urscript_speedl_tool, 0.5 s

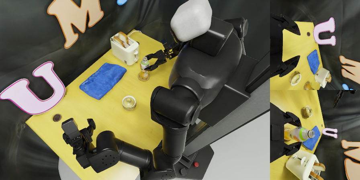R 57 877 732, -88 43 -21, -23 0 97, 66. L -291 777 271, -40 59 70, 86 -2 50, 92. Camera 1010, 0 86 52, 100 0 0

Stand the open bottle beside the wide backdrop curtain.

speedl(in_tool([0.049, 0.000, -0.022, 0.00, 0.00, 0.00]), a=5) # right
rq_move(106) # right
speedl(in_tool([0.000, 0.000, 0.000, 0.00, 0.00, 0.00]), a=5) # left
rq_move(0) # left
